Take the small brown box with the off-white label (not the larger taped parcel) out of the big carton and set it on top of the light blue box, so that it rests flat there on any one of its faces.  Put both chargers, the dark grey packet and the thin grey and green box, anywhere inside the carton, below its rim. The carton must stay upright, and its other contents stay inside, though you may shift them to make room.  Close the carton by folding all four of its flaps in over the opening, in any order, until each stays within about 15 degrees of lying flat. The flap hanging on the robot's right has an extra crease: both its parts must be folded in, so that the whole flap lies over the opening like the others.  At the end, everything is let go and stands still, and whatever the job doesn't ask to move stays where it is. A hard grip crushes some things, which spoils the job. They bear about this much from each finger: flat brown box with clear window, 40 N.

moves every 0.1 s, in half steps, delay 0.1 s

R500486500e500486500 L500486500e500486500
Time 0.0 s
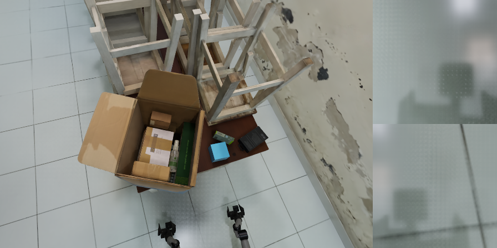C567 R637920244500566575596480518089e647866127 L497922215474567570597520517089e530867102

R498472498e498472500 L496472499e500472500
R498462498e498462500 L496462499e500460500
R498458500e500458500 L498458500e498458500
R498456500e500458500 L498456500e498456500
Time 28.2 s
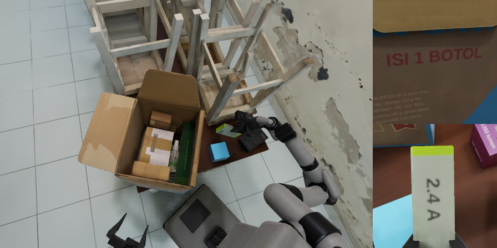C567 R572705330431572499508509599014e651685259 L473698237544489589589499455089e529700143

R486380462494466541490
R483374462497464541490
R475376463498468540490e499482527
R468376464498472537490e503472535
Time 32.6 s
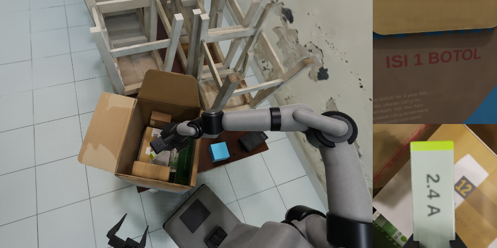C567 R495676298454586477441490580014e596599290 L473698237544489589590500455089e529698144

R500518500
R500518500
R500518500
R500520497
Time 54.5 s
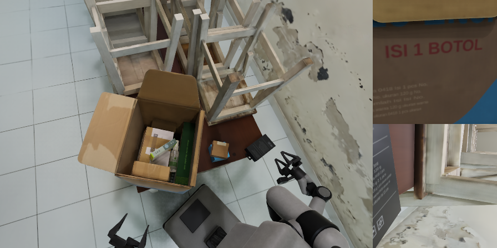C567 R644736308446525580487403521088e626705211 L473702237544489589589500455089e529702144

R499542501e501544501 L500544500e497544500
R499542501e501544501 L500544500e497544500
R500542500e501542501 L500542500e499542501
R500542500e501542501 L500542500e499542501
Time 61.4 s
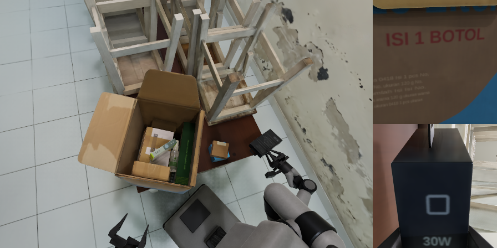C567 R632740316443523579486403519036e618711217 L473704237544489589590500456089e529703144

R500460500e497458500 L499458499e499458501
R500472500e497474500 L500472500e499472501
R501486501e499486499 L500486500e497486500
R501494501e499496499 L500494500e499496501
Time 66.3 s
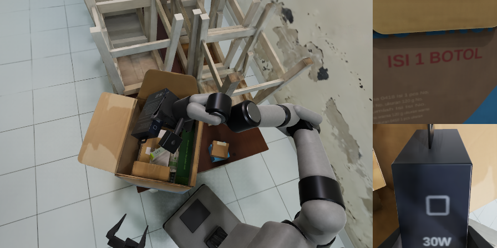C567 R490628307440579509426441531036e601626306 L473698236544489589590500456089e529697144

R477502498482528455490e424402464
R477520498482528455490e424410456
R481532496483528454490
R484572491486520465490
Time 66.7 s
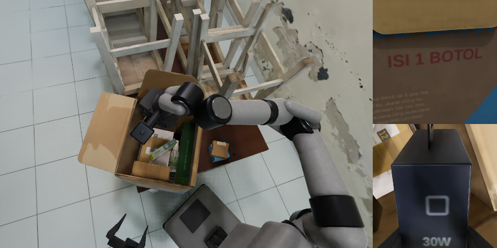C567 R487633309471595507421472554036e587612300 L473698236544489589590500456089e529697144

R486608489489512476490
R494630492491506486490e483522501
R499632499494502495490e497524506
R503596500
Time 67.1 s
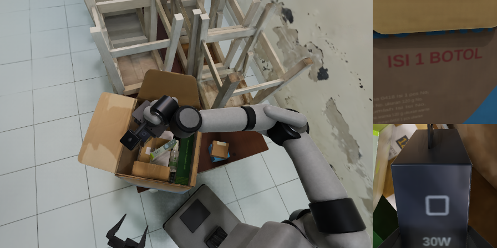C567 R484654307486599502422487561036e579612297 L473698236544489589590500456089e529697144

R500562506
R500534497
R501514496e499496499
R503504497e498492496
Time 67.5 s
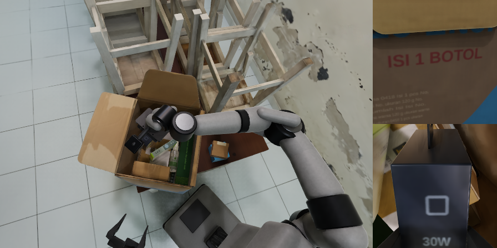C567 R484665308486599502422488562036e579616299 L473698236544489589590500456089e529697144

R500496497
hold
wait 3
R500504497
R500510497
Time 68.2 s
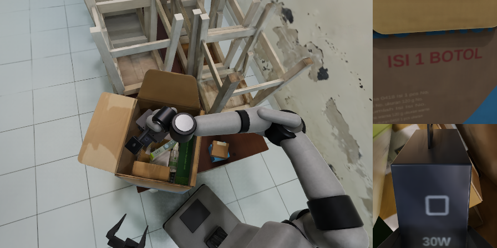C567 R484666308486599502422488562036e579615298 L473698236544489589590500456089e529697144

R500512497
R500516497
R501520496501500499490e497492494
R501520496e497490494
R501516496
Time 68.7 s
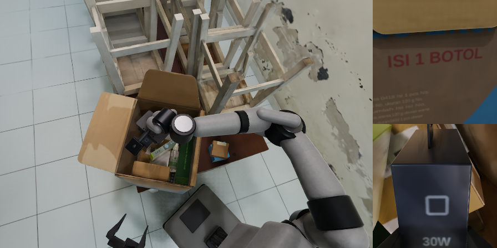C567 R485669308486599502422488562036e579615298 L473698236544489589590500456089e529697144

R496508499
R498510496
R500516494
R500520494
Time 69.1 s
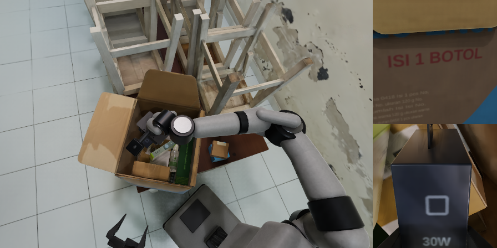C567 R484670308486599503422487562036e579615298 L473698236544489589590500456089e529697144

R500522494
R500500500500500500490
R500500500
hold
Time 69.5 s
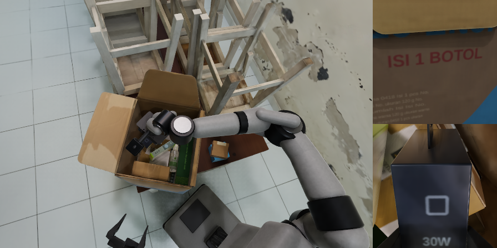C567 R484670308485599503423486562036e579615298 L473698236544489589590500456089e529697144

R501506496
R501506496499500499519 L506496503495504490500
R501504496499500499519 L513492507491506483500
R500504497500500500514 L524488512486510474500
L525484515483512468500
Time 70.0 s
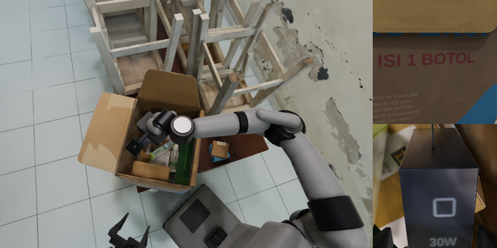C567 R484670308485599503423486562052e579615298 L475697237546488588587489453089e528696143

R504476498 L529486516481512465500e475474480
R507452498 L529484516481512465500e474476481
R517422502489510503500 L532486516479514464500
R523402511478522509500 L529486516480514462500
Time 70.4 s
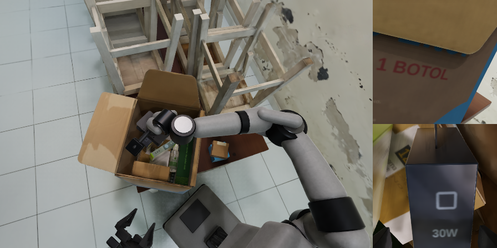C567 R485666307485599502423487563053e580613297 L481694240551486585576461448089e524692140

R529422525471534511500e534468499 L529482516480514462500
R529450525465538511500e533482503 L529480519481514465500
R529454530464542515500 L529480519481514465500
R531448537464542515500 L530482517481514465500
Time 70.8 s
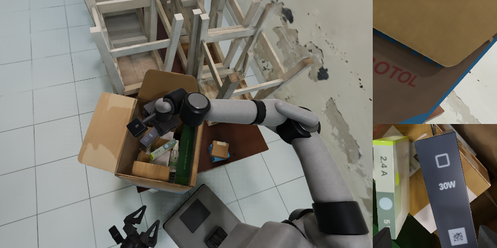C567 R489651309475596484439498579053e585608298 L487692243555484582557435450089e520690139

R543436548471540516500 L532482519480514462500
R545420554475538518500 L532482519480514462500
R553404566491528519500 L529482519482514464500
R550402564506516517500 L525482518481512465500
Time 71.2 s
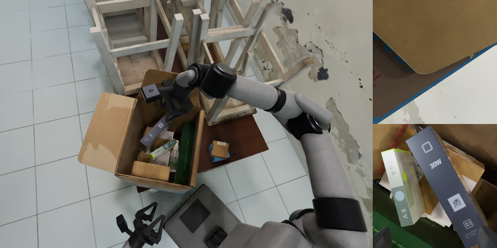C567 R496637318458587474461509592053e593607299 L494689247558479579530416456089e515690142

R553398566512512514500 L523484516482512467500
R553392564515508514500 L523482516483512468500
R566422579514514511460 L519488521488508475500
R579452588511520505460e548474482 L516490524490506482500
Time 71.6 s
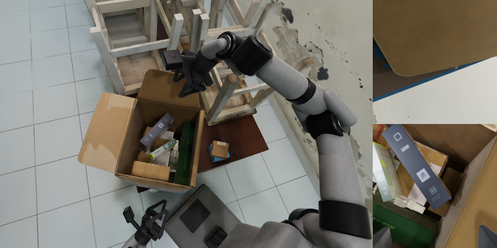C567 R506618330448584484469499595046e601602297 L500686250559474577504406465089e512691146

R583508592504526498462e544488489 L509494531493504490500
R582546585498526493482 L504496537
R572568576496524493500 L500494535
R566584576495524490500 L501494531e479492513
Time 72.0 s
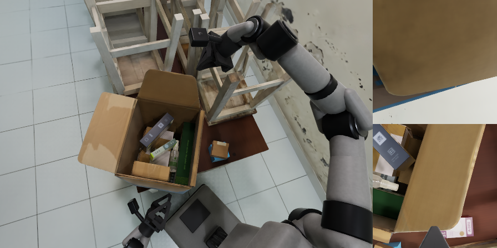C567 R521619347447585495486496599000e609600295 L502685256560473576496405469089e508690148

R534584551494518492500 L499490518
R501576528497512494500 L499486507
R471566508 L497484503
R455564496 L500482503
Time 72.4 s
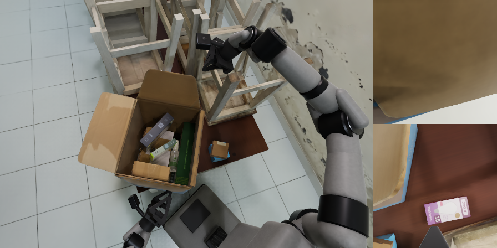C567 R527634357450587500497498600000e611605298 L503683259559473576496405469089e505689150

R451556487 L500482503
R459546489 L501482501
R477522495 L499488501
R491504497 L497492500
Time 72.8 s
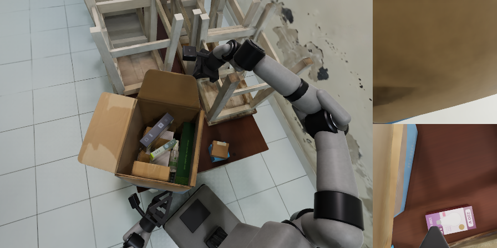C567 R519645356451587499497499600000e606610301 L503681259560473576496405469089e504688149

R500496500 L496494502
R500496500 L499494501
L499494501
L497494500
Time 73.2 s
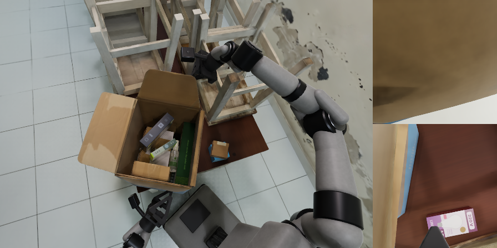C567 R518646356451587499497499600000e606611301 L503681259560473576496405470089e504688149

L499494501
L499494501
L499494501
L499496501
L499496501
L499496501
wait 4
R496476477 L497496489
R493452455 L496494477
R486440421500498503500 L493490466
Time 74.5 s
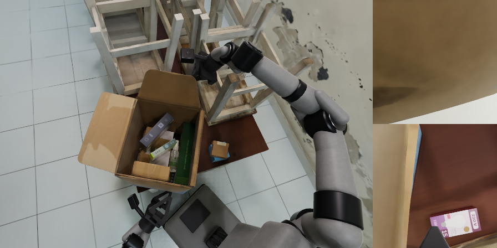C567 R518644353451587498498501600000e606610301 L503680258560475576498405470089e504687148

R480440399 L494488462
R476474388502500507500 L496484458
R475500386502500513500 L497480456
R484550400500500511500 L498470452506500503500
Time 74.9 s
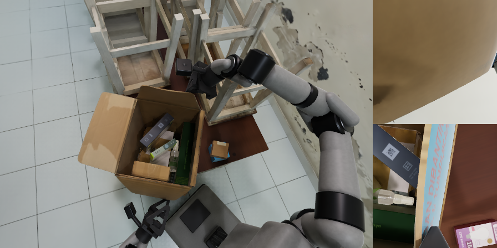C567 R512633331445584499497499600000e610609300 L501678251560476576499404471089e507686144

R489586415496502510500e527556515 L501462446506498508500
R494592442493502507500e535526500 L505448445510498515500e530484465
R498566468497502509500 L508440445512496522500e530484468
R498550482502502510500 L510430454514496529500
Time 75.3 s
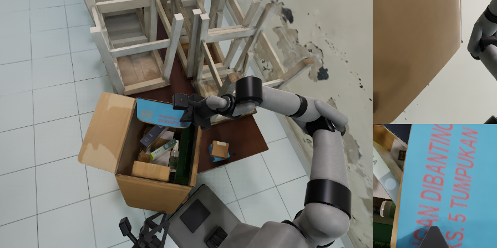C567 R509648314440580498497500600000e614620303 L500670240560479577511406466089e512684138

R498560476499500507500 L513442460508496535500
R502546489 L508446474508496538500
R503516497 L502446486511498538500e491480495
R511464502 L503450497511500538500e480476498
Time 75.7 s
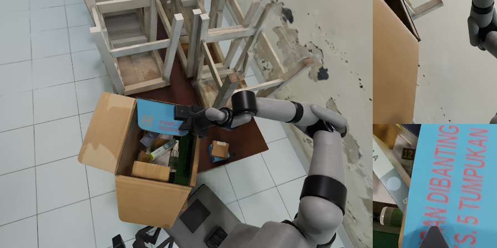C567 R509657311437578497497501600000e618622303 L500655234561488578537417459089e514682136

R520432502 L502454504508498541500
R557420498518496490500 L505458513508500541500
R590438486529492475500 L503456517510500542500
R610466480536488468500 L505460524508502541500e461464507
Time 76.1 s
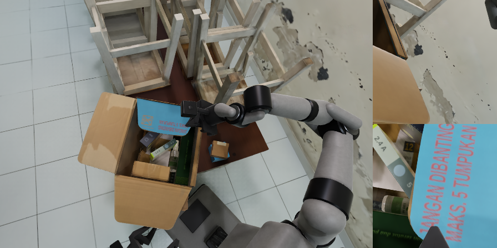C567 R517647310441581501495495600000e623615299 L501645235562499578559434453089e508679138

R615484482537486466500 L505462530508504541500e458454504
R600536479512478484540 L507470542504504542500
R580570479489474503540e608422360 L509472549504504542500
R560602488469476515540e578444376 L509478566501506542500
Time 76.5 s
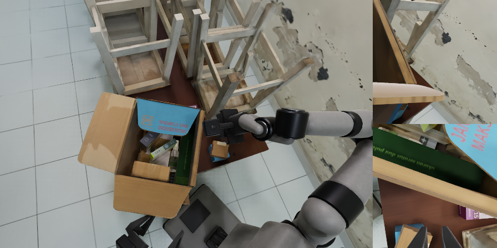C567 R535648304452587507479480596019e637604287 L502636242562511578574458447089e499669140

R541592489463478525540e540476425 L507484580497506541500
R513568495467480535540 L510496589487504537500
R514582497461484532534 L511504590481502532500
R518586484460484537518 L510520592475500526500
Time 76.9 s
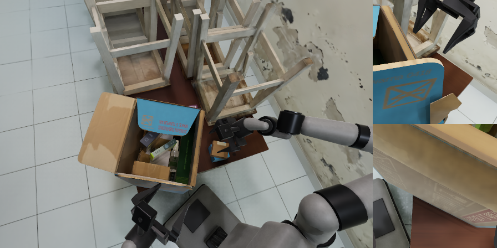C567 R541666301436574477464498593078e646599273 L505632259560529574580478444089e487646145

R516576483464486541506 L508530590471500525500
R518568478470490543500 L508550582470498524500
R513560477475492547500 L506564572470498524500
R512552470475494550500 L502574554472498518500
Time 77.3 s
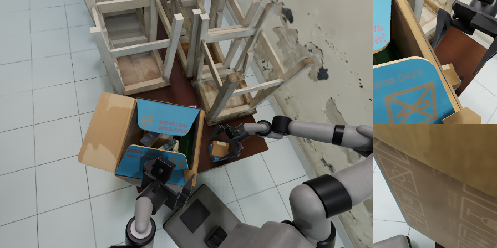C567 R543679298420543458456506590089e643607280 L509636276555549568582482446089e485609156

R513548468477496550500 L497572538476498516500e508452573
R515542467479498549500 L498570526481498512500e495486555
R513540468480500547500 L495570520483496509500
R511530474484500534500 L493564513485496508500
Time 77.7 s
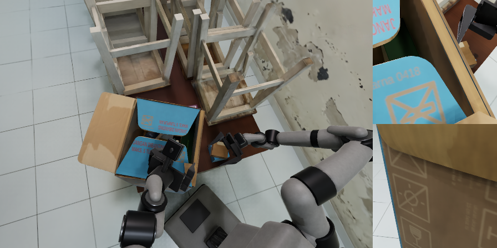C567 R545687294411506454454501589089e640623290 L510647284549562561584484448089e488596169

R508524477488498524500 L495550511487498507500
R504506487496498513500 L493526507493498504500e489512517
R503504494 L493514502e487518505
L489510498
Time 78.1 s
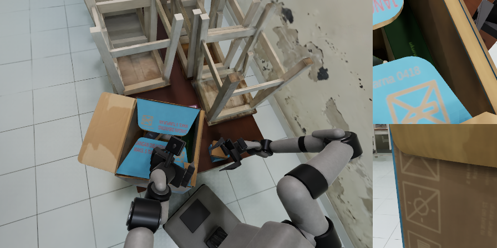C567 R547691291411490455455501589089e639635293 L511655287547567557585484449089e488595175

L490508499
L490506499
L493504499
L496504499
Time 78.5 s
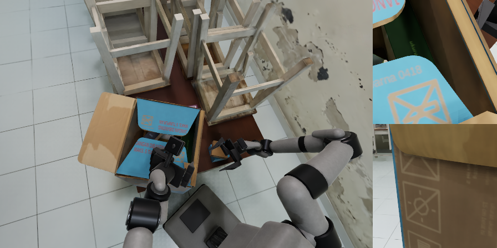C567 R547691291411490455455501589089e639635293 L510655287547567557585484450089e487596175

hold
hold
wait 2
R498496493490494499500 L493466490
R495492487479490496500 L485436481
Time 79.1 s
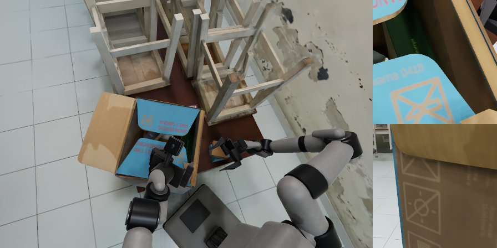C567 R547691290412490454453501588089e639635293 L509655286546568557585483451089e487597174

R488488481466488493500 L459426456503502506460
R486484471459484489500 L437444430500504511460e489544424
R488482469456482489500 L422480413499502513460e479578417
R488480472456482489500 L418502409498502514460
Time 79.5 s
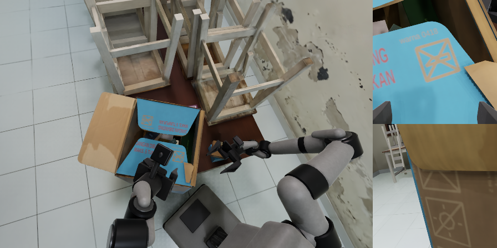C567 R545689286416483448445523580089e639634293 L498645275541572556586490451046e486602163

R489480471453482489500 L419516408500500511462
R488480469453480489500 L418514415506500508478
R488482469453480489500 L417528433522494491500
R485480469454482490500 L415544450536488476500
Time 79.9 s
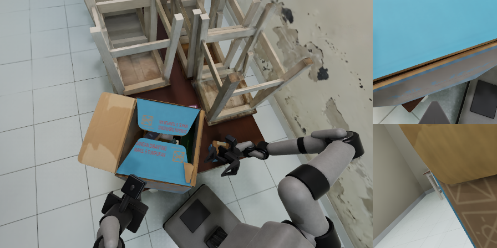C567 R543686281422473444439551561089e638634293 L479648258533574558588499452000e483626149

R483480471460484493500 L427556470541486465500
R485482475464486494500 L435550488545486463500
R475486485474490495500 L428540509547484467500
R463488493484494496500 L416538520547480470500
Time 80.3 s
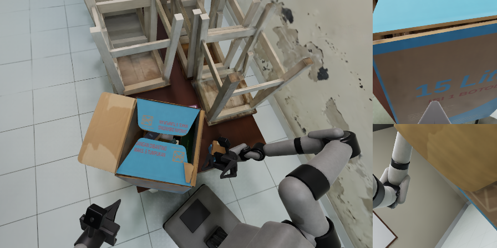C567 R540684276425463445437568539089e637636293 L463658253539546580591492460000e488655142

R456490500493498499500 L405510543545480484500
R455494507 L399486561542480499500
R469490504 L416462572530484509500
R486496503 L453456550517492511500e460434534
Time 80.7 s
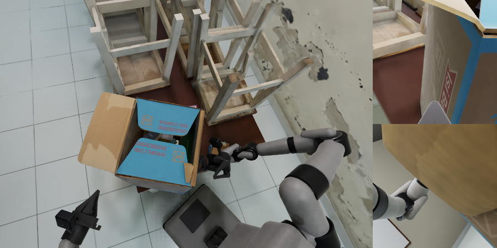C567 R533681275427460444436569534089e635639295 L443665262529515594596491472000e486658145

R492492503 L459448555516494515500e469474548
R494486503 L471464574512494511500
R496482504 L496470592510498504500
R497480503 L515466586509504503500
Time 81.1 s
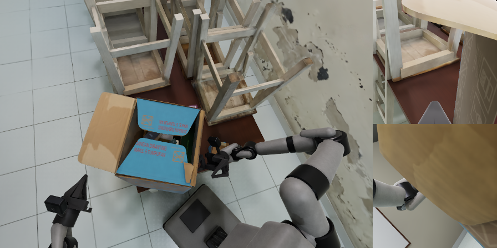C567 R532680276427460444436569534089e635639295 L436662275523510597597498477000e480653155

R499482501 L509470569506502503500
R497488500 L507482537
R497498500 L505488513
L501494501
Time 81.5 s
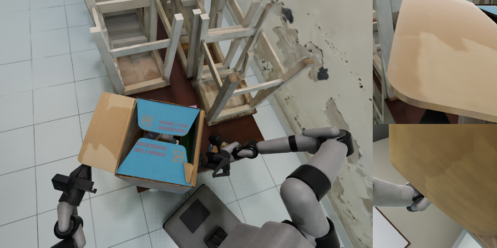C567 R532677276427460444436569534089e635637295 L438658286524507597597500476000e477658164

L501496501
L501496501
L500496500
hold
hold
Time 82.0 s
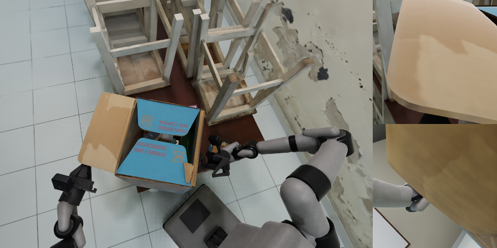C567 R532677276427460445437569534089e635637295 L438658286524507597597500476000e477657164

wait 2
R516508498
R532516495
R541522492
R539522490
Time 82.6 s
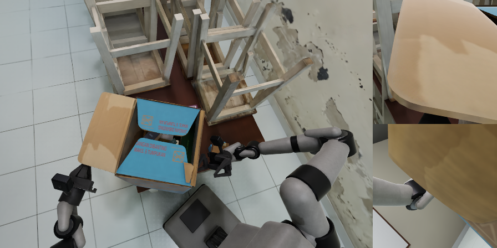C567 R535679276426461446438571534089e636636294 L438658286524507597597500476000e477657164

R524512495
R511504497
R506500497
R506500497
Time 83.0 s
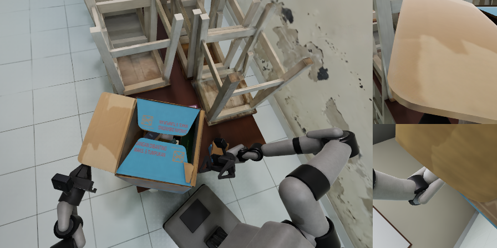C567 R538681275426460446438571533089e637635294 L438658286524507597597500476000e477657164

R506500497
R504502498
hold
hold
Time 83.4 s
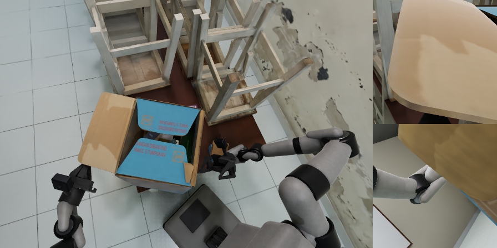C567 R539681275427460445437570533089e637635294 L438658286524507597597500476000e477657164

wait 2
L496500469
L492500438
L496538417490514496540
L506576415481526491540
